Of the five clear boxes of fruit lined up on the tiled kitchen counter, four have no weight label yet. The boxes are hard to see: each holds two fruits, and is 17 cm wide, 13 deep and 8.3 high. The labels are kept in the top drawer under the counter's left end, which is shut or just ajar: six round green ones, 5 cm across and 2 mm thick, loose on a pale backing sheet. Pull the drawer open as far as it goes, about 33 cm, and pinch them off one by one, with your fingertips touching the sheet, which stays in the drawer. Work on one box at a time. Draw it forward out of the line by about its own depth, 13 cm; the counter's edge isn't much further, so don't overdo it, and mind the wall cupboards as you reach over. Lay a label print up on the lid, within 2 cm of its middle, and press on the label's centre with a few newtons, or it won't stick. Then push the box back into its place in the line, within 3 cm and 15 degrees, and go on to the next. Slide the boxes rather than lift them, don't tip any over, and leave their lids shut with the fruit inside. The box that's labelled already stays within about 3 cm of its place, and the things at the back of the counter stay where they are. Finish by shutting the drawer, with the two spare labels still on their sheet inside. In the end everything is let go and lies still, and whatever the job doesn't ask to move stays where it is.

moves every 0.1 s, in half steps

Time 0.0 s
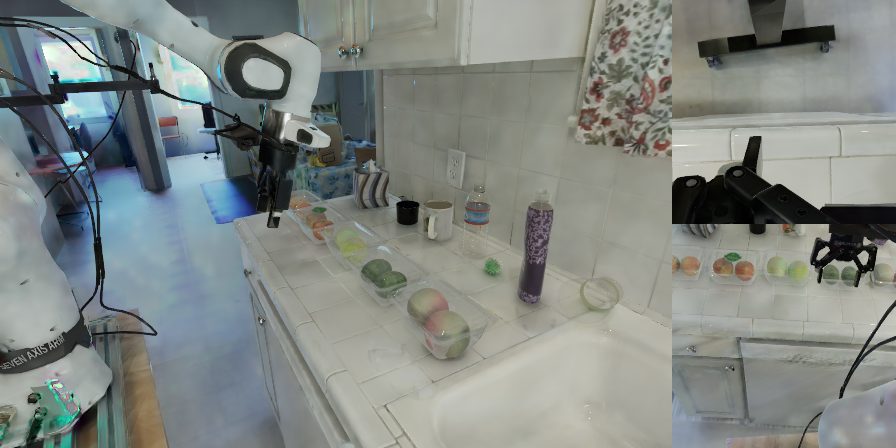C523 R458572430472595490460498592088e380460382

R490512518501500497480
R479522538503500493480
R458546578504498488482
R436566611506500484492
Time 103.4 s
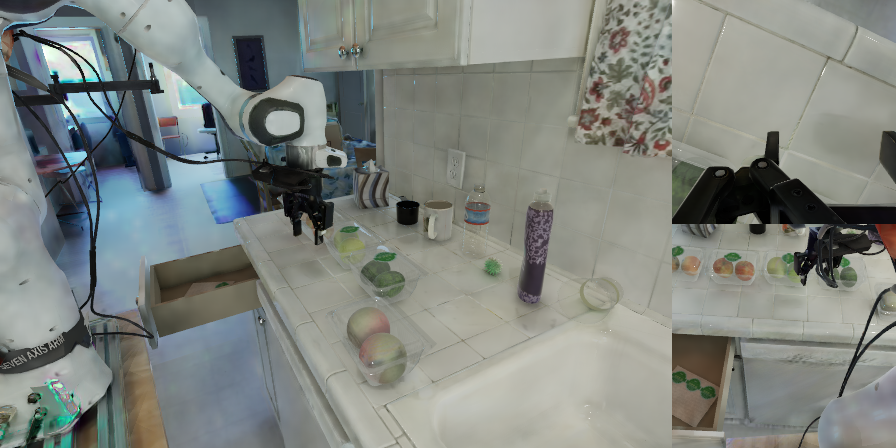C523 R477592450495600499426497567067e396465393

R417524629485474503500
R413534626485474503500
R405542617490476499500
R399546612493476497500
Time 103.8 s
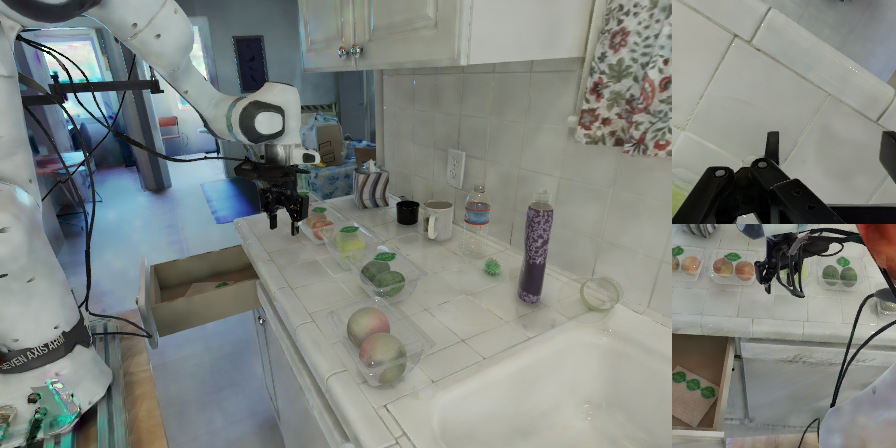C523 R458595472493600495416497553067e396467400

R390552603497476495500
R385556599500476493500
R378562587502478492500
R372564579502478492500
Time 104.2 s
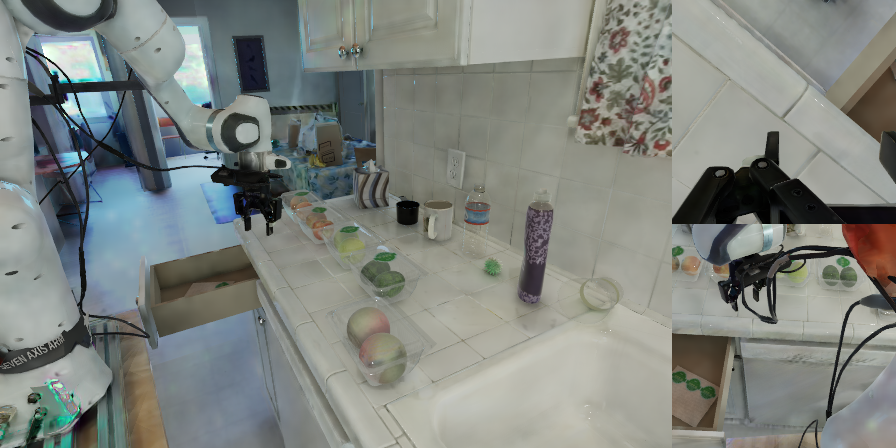C523 R440601486494600495410496543067e395468405

R368566572502480492500
R367568570503480491500
R364570570503480491500
R364572570505480492500
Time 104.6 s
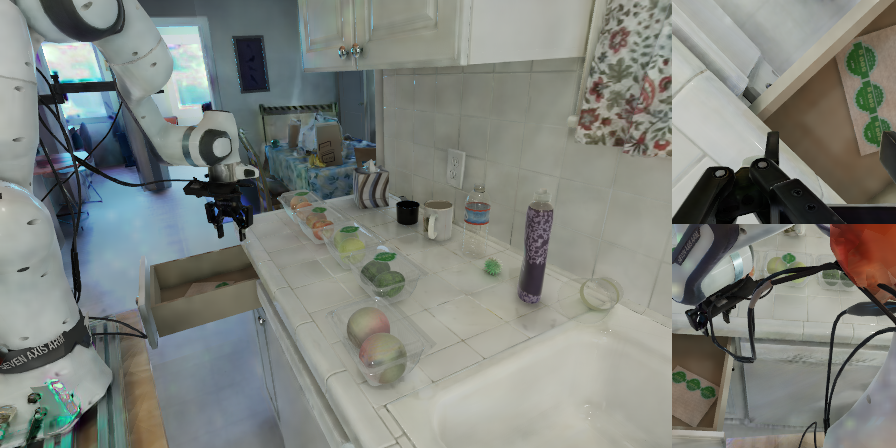C523 R414611498496600497405497530067e393471412

R368582569505476492500
R373594569507474493500
R401610557506474494500
R429620549502478496500
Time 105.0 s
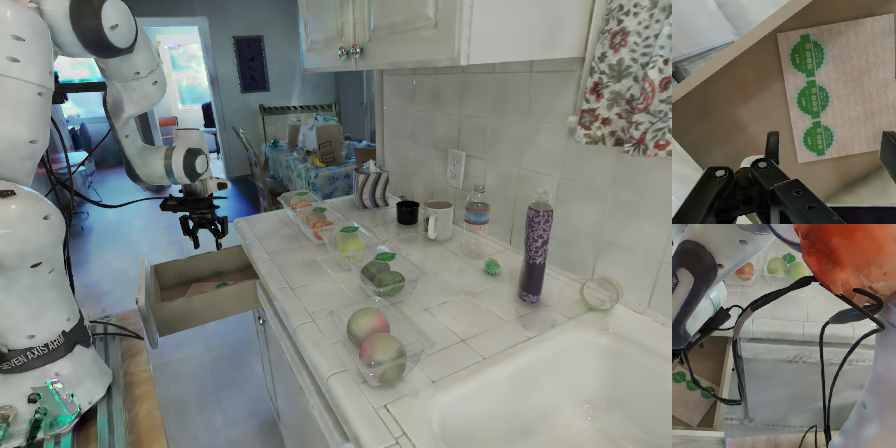C523 R394622506498600500401498515067e392477422

R468642535501476497500
R497658528499474496500
R510670522499480496500
R513672520499488496500
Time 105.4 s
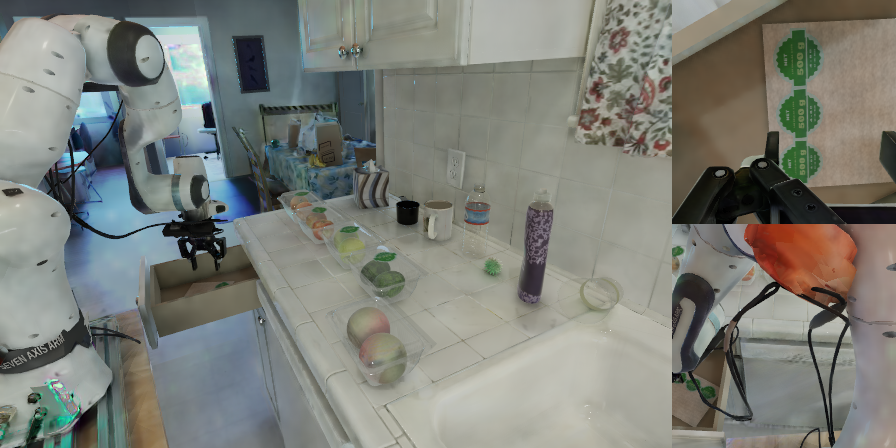C523 R390642507498600499400498504067e396488434

R510644520501492494500
R510614520501496494500
R509572518500498493500
R509540518500500493500
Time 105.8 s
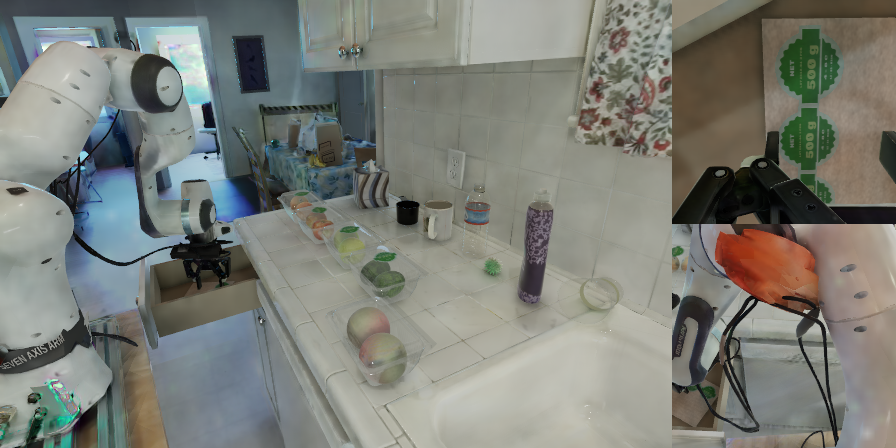C523 R390657508497600499400497502067e398499442

R510522515502500492500
R509514511502500492500
R510514505500500493500
R509514503500500493500
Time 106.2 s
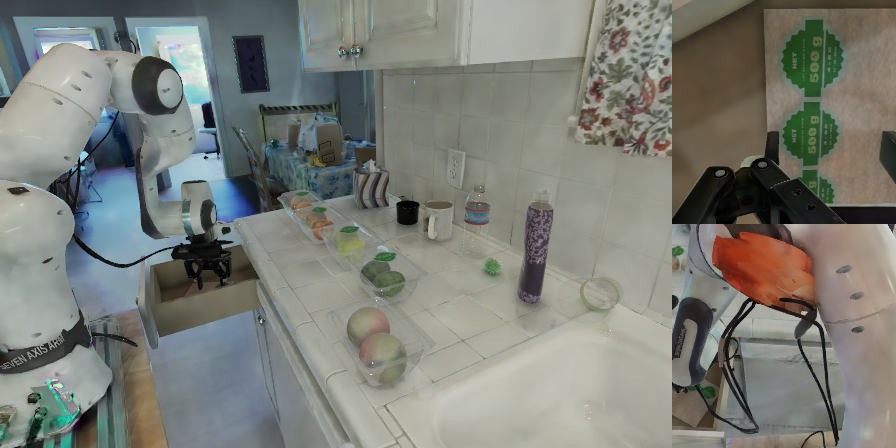C523 R391657509498600500400498502067e397500443

R508514505
R505512504
R502508503
R501504502
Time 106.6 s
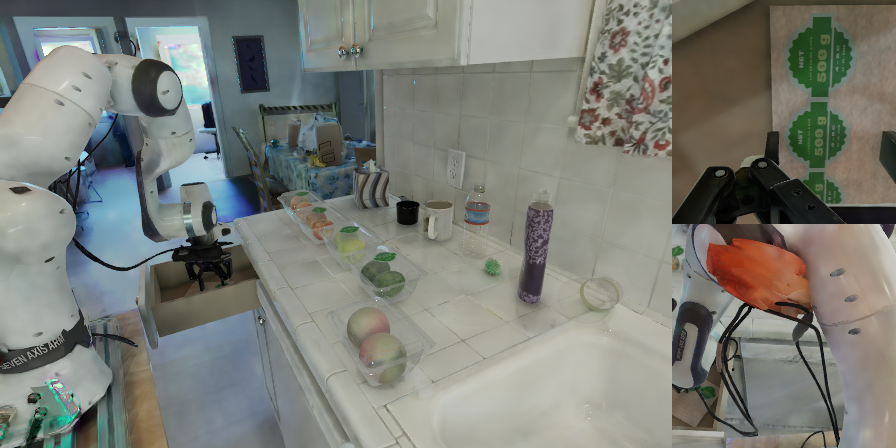C523 R391659510500600500400500502067e396501444

hold
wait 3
R504512502
R508526505
R508538505
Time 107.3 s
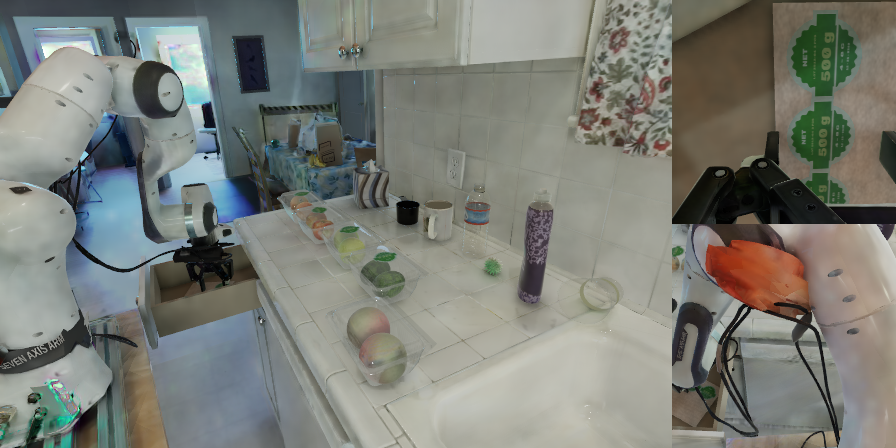C523 R392660510500600500400500502067e397502444

R505546504
R501542504
R499536506
R499524506
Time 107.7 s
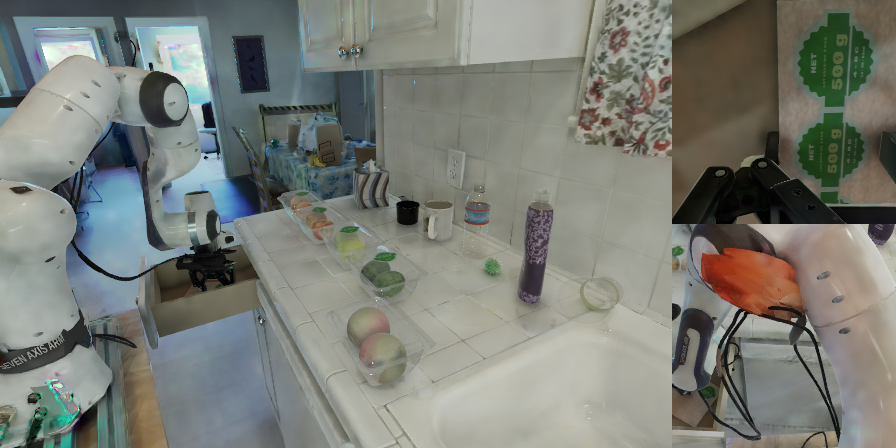C523 R393666510500600500400500502067e397507446

R499514506
R501506504
R499506503
R499506503
R498506501
R500506500
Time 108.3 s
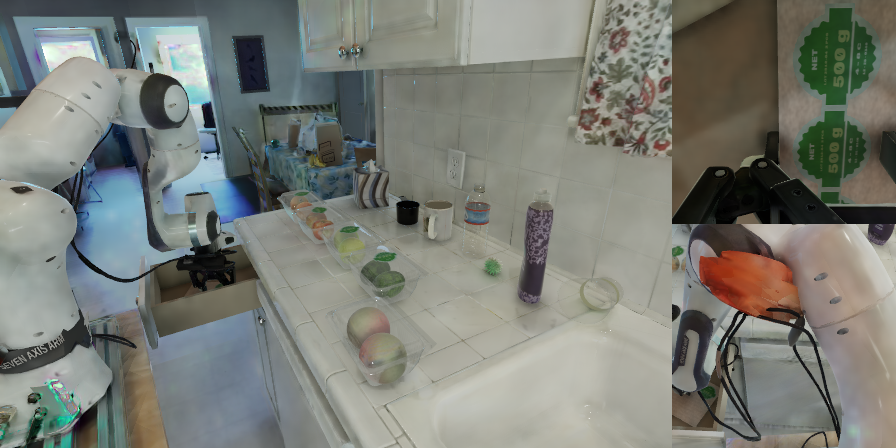C523 R393666510500600500400500502067e397507447

R500506500
R500506500
R500506500
R500506500500500500460
R500506500500500500460
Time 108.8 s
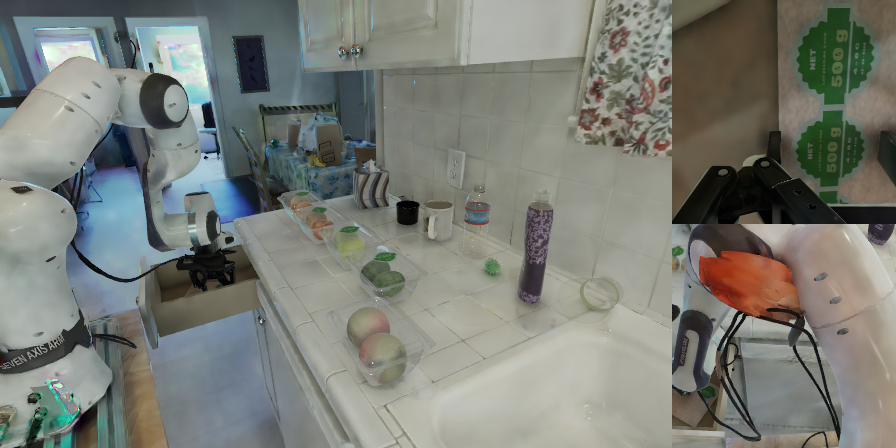C523 R393666511500600500400500502060e397507447

R500508500500500500460
R497508492498500501460
R493510490498500501460
R493510490497500502460
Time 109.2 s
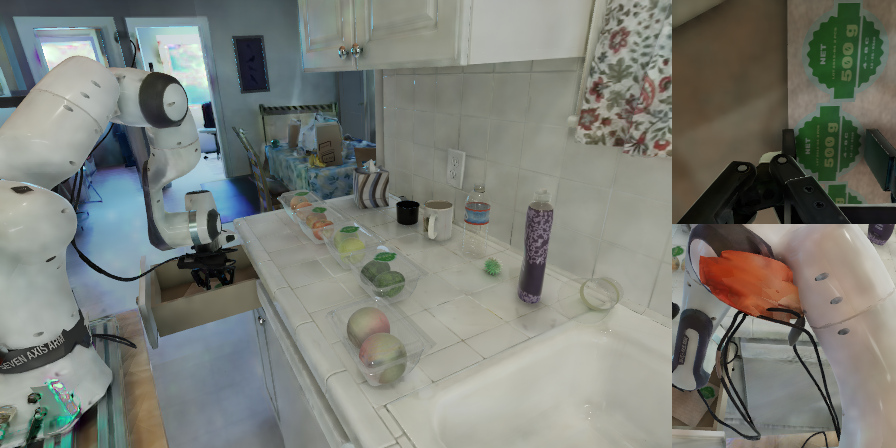C523 R394665511501600501400501502049e397507447

R493510490497500502460
R493510490
R493510490
R493510490
R493510490
R493492490
R493474490
R493440490
R493406490
R496354486497504502490
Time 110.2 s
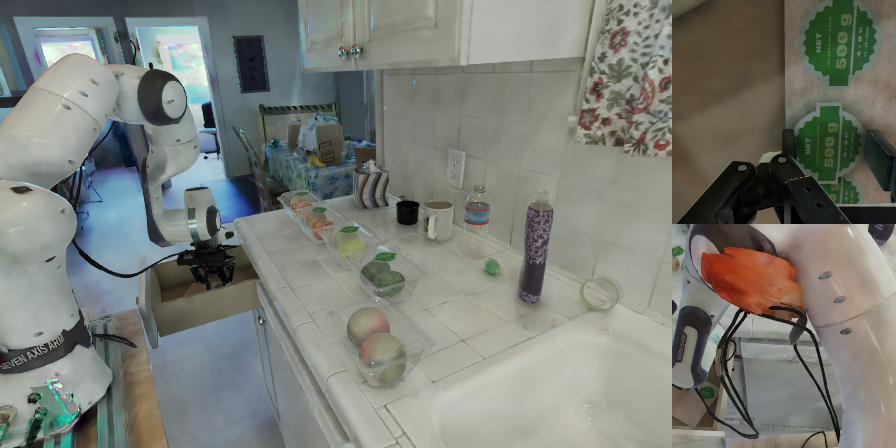C523 R393663513501600501400501501049e397506446

R497316478497510502490
R501304468495518503490
R501308458494524502490
R521328441492524503490
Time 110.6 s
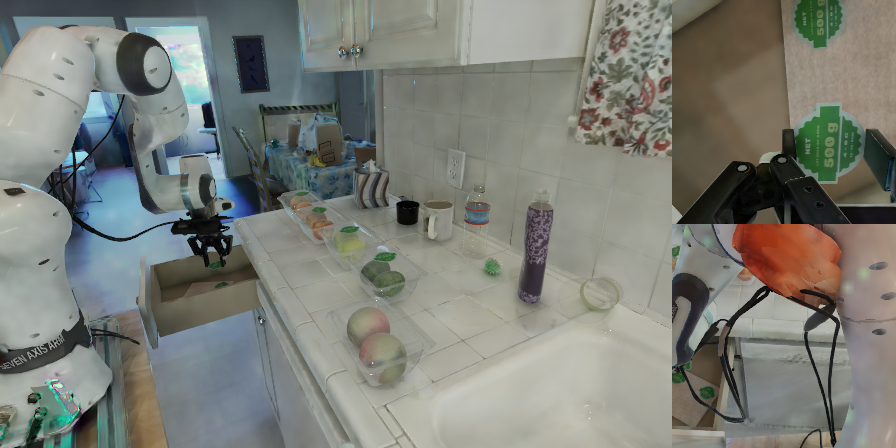C523 R395637516501600503400501510049e396489434

R539346429492524503490
R578368411492526505490
R607384401490530507490
R628402392490526507490
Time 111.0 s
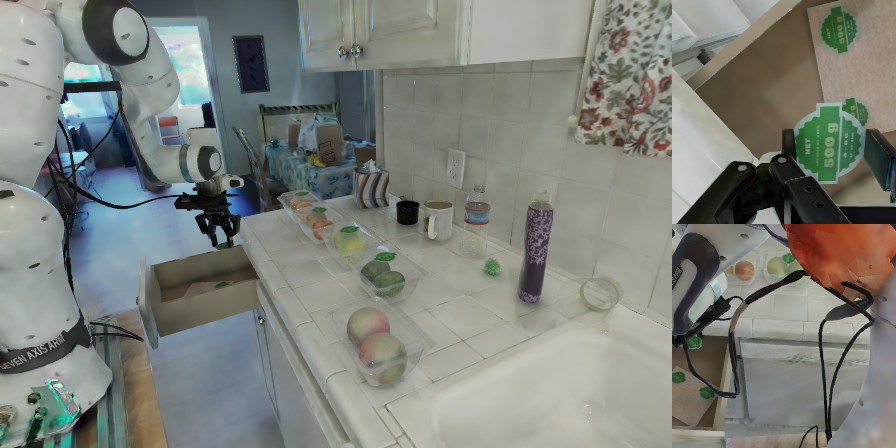C523 R408619509501600500403501525049e395477422

R634414391490524507490
R631420393491522508490
R627424395491520508490
R625426395491520508490
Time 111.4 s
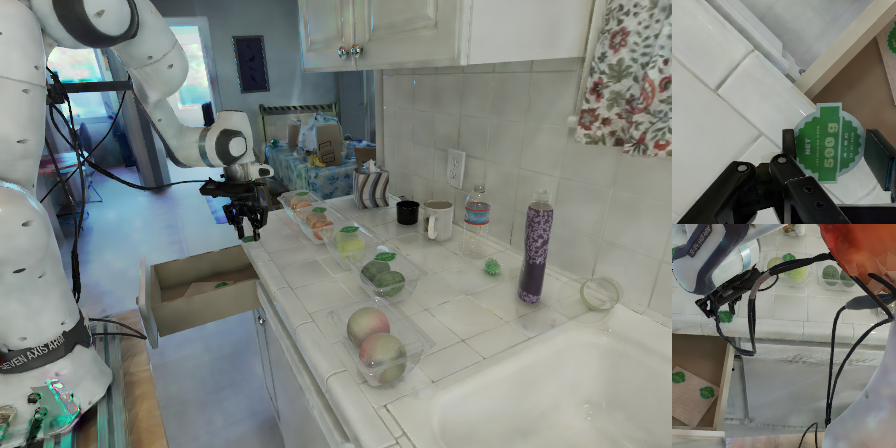C523 R433609496501600496408502538049e397472412

R624426397492520510490
R620428395492520510490
R617432395493520512490
R613436388495522510490
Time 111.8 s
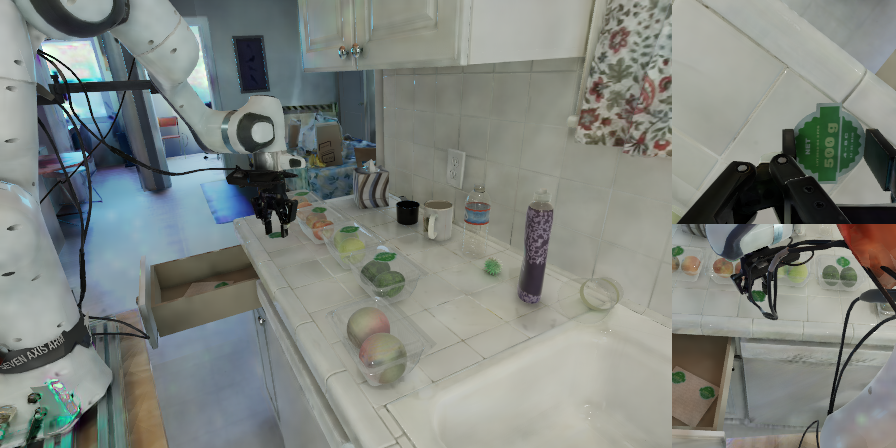C523 R455601481499600492413504550049e399470405

R605442383498524511490
R597448374503524508490
R588452368506524506490
R577458359508524505490
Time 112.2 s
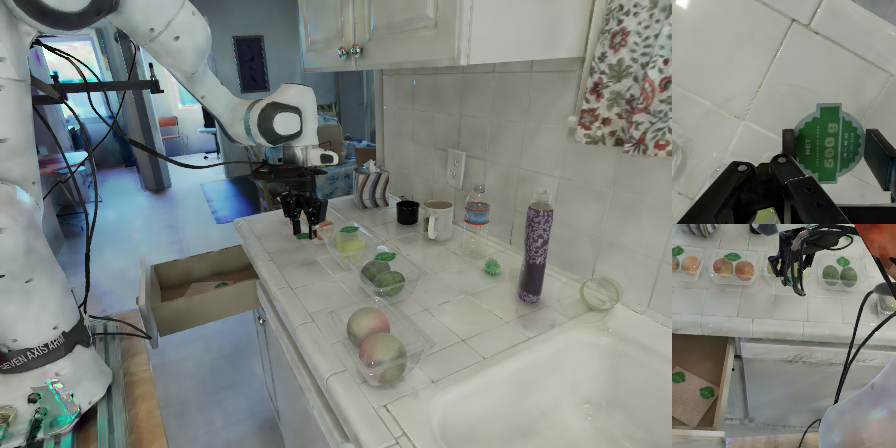C523 R476595463499600492422504562049e401469400

R565462350509524503490
R552470342509526503490
R544476340511526502490
R541480339512526500490
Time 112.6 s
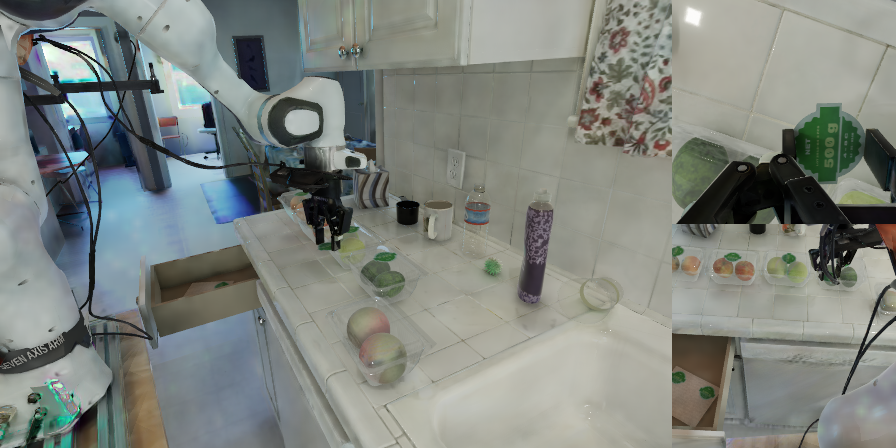C523 R488592442499600493431504572049e401467394

R540484342513528498490
R541486344513526498490
R544488347513524498490
R546490351512522500490
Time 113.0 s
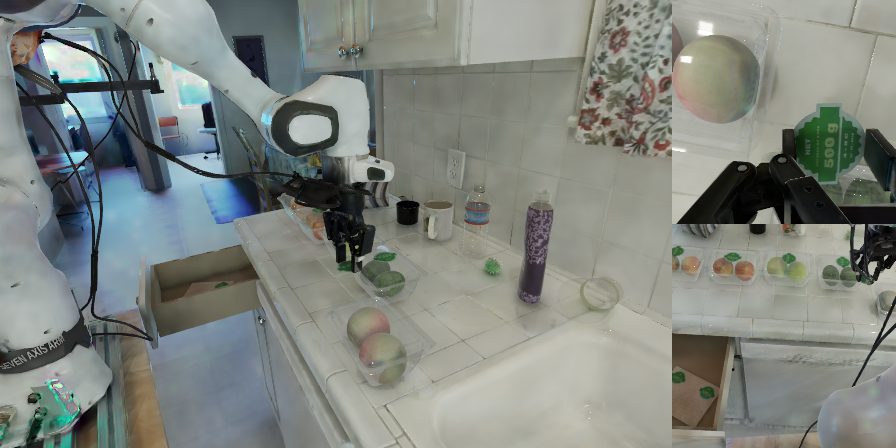C523 R501591413500600495445504583049e402466387

R550494353510520501490
R548498368510520501490
R552504385508520502490
R542524418508514502490
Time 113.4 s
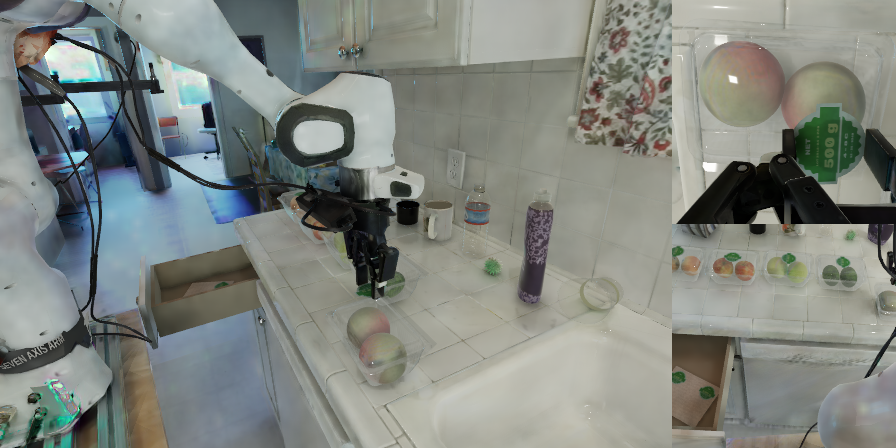C523 R509591390501600496456504590049e405467383

R532542446509506503490
R517554479509500503490
R509556496509498503490
R502538506508498502490
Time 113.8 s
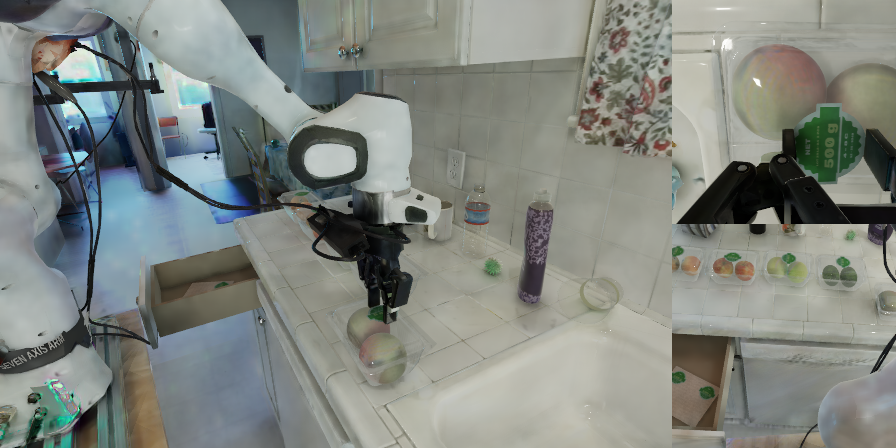C523 R512598384500600496459504591049e411470383

R499520510508496502490
R497504509508496502490
R495500510508496502490
R495500510508496502490
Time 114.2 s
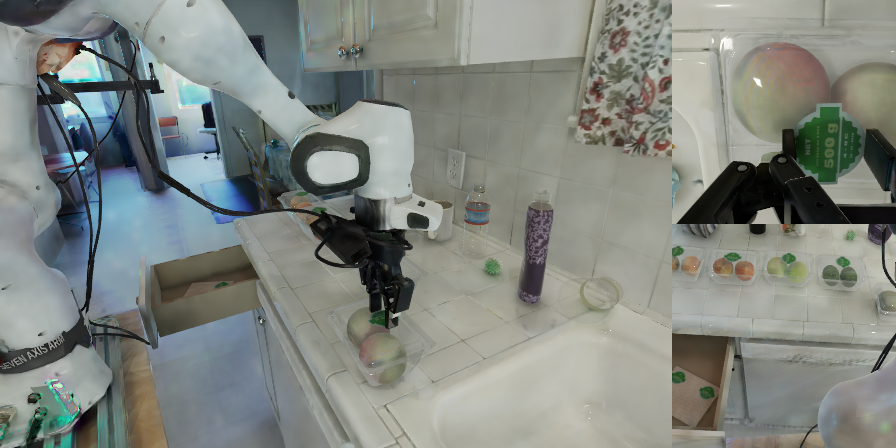C523 R513600384500600496459504591049e412471384

R494500509508496502490
R494500509508498502490
R494500506
R495500503
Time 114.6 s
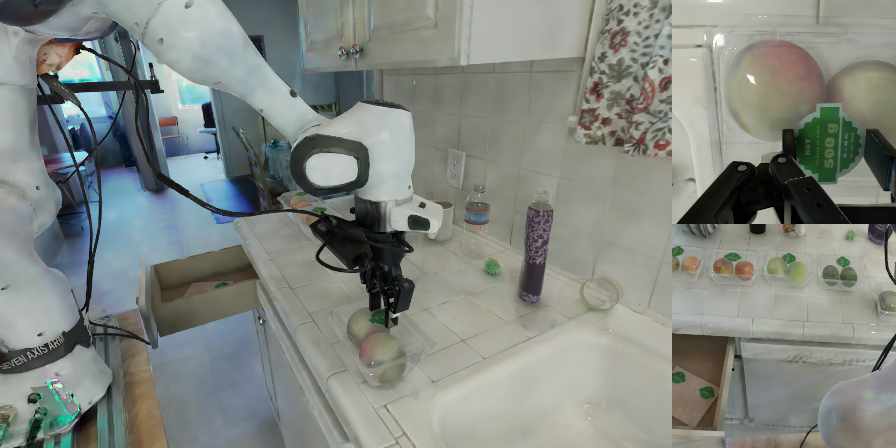C523 R513600385500600499458501591049e412471383

R495498503
R495498503
R494498502
R494498502
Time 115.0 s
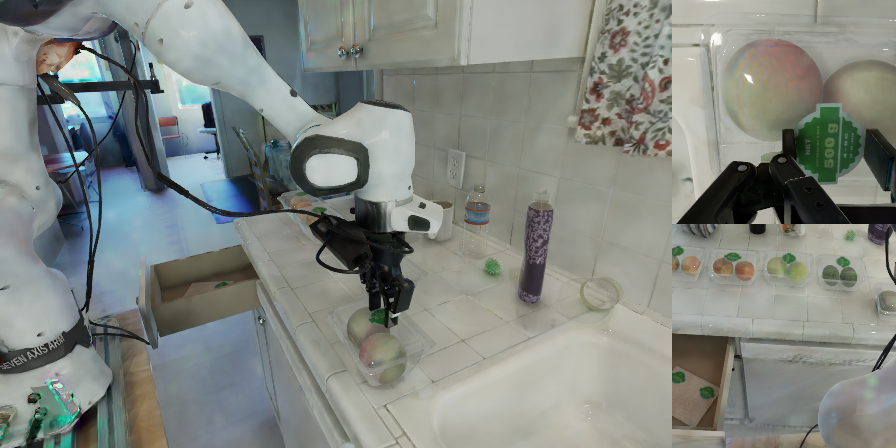C523 R513600385500600500458500591049e412471383

R494498499
R494498499
R494498499
R496498501
R496498501
R496498501
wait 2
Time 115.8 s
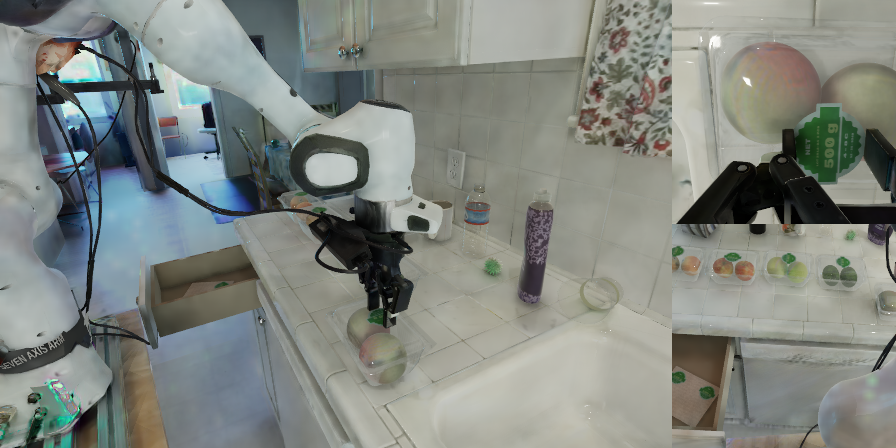C523 R512600385499600500458500591049e412471383

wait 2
R492498498
R482496495
R485504495
R488512496
R495510496499500498514
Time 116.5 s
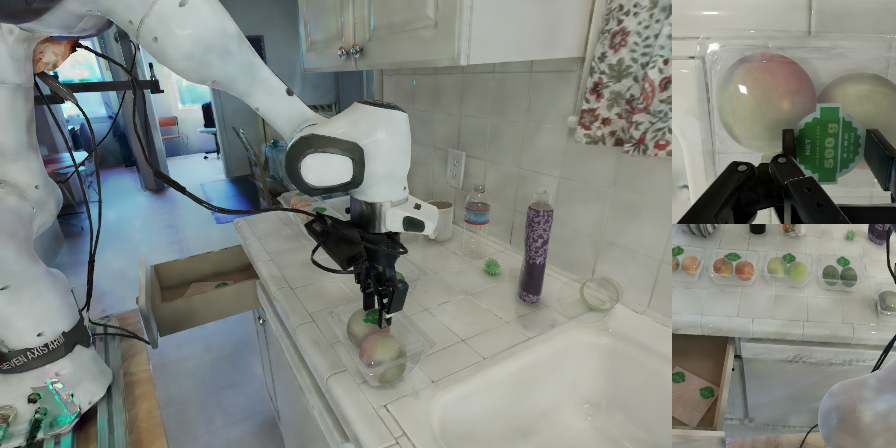C523 R510600385498600500458499591049e411470383

R498508497498500497512
R499492496498500497512
R502476496498500497507
R511464498
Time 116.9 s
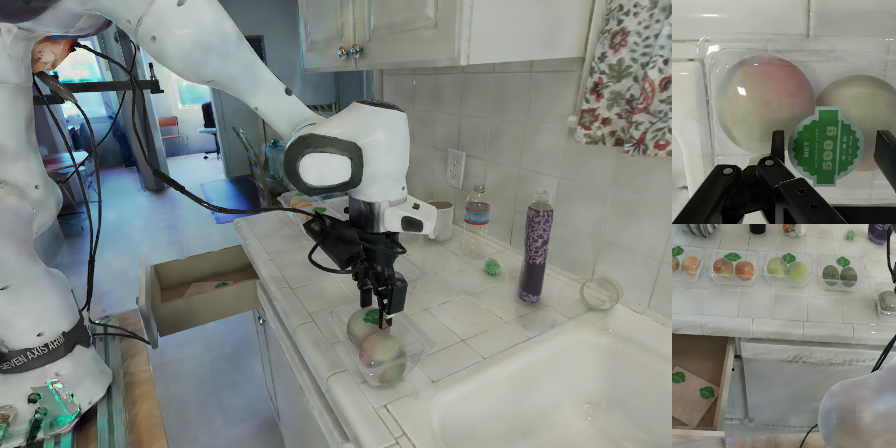C523 R509600385498600500458499591061e411470383

R515460497
R515470497499500498460
R514480496497500499460
R511494495497500499460
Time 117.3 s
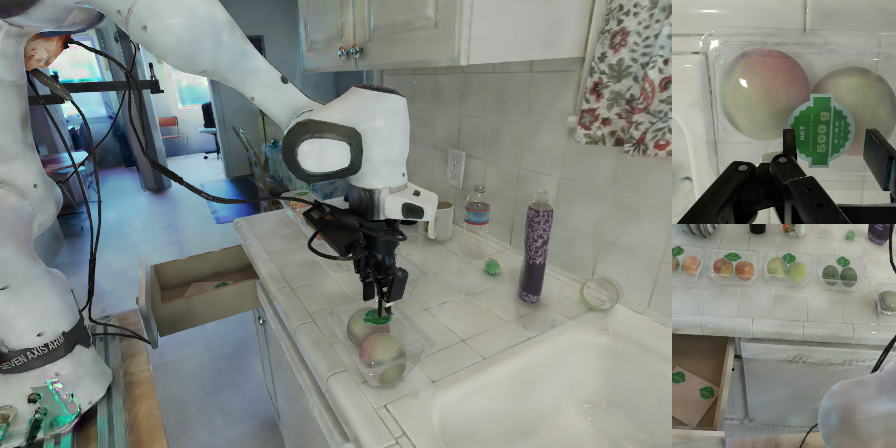C523 R510595386499600501458499591044e408469382

R510500493497500499460
R510510493497500499462
R510516493497500499471
R510528493497500499481
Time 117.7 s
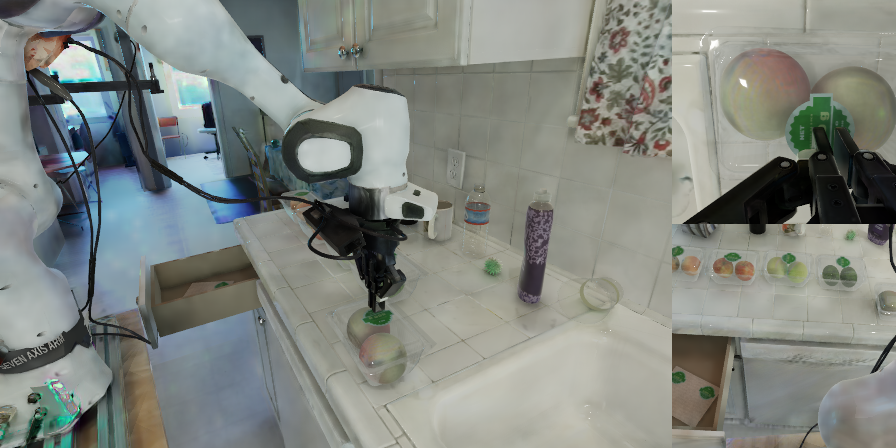C523 R510595386499600501458499591005e409469382

R510538493497500499490
R513542494
R516544495
R517534496
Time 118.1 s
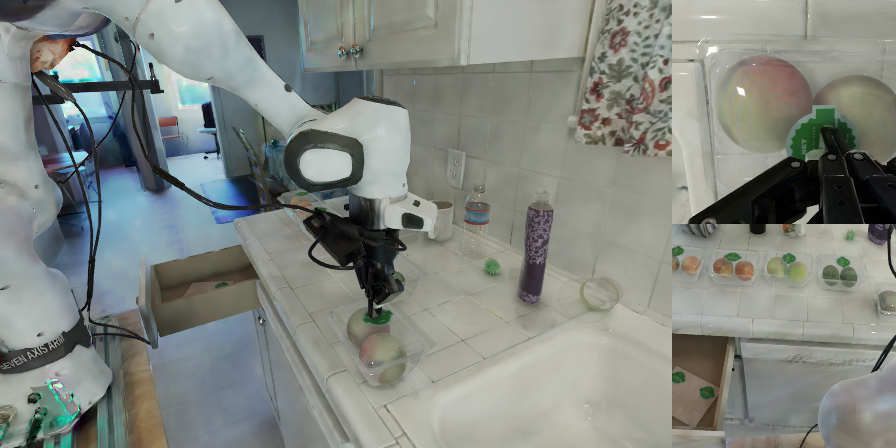C523 R509599385498600500458499591000e410470383

R517524496
R517520496
R517520496
R517520496
R517520496
R517520496
R517520496
R511500495
R507478493
R491464487499500496540
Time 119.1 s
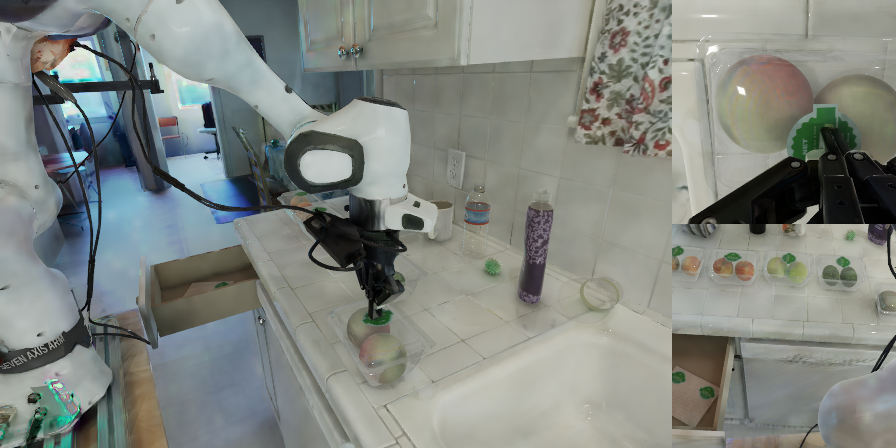C523 R510598385498600500458499591002e410470382

R478452481498500497540
R438458464498500497540
R402468449497500499540
R381482439497500499540
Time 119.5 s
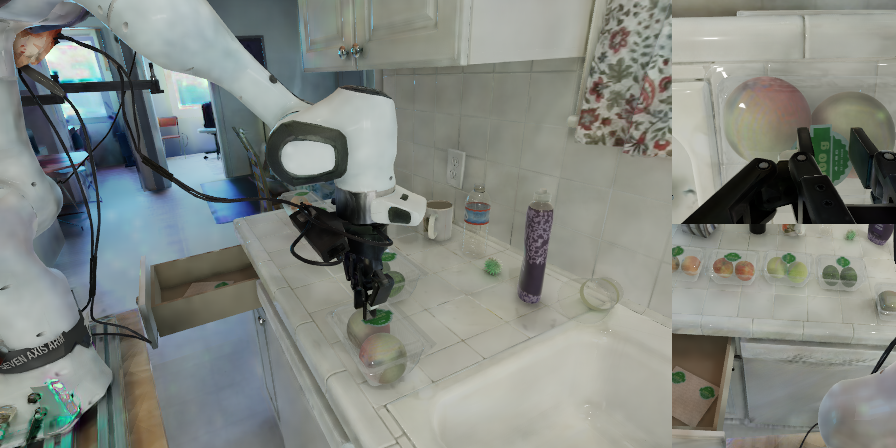C523 R503595382498600501460498592034e403466380

R375492436496498498538
R398518447495496496528
R420540459496496493519
R452566474496494493511
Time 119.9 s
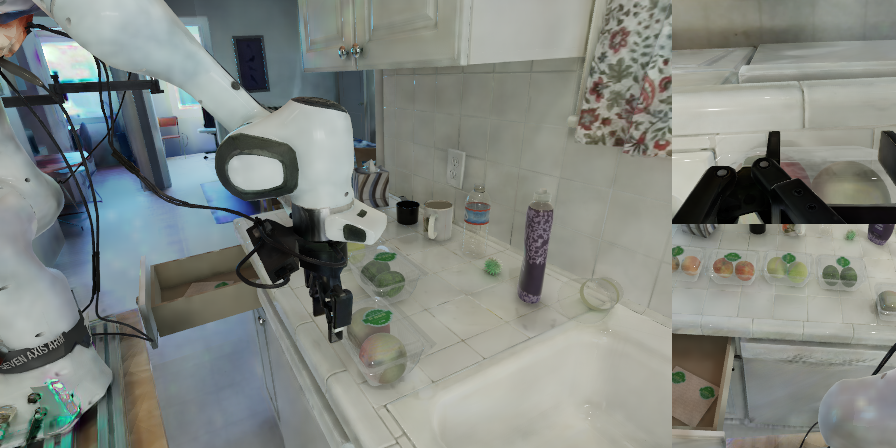C523 R489597376498600502461498592066e394463378

R475586480495494496500
R497580488495494496500
R514574493
R533550503
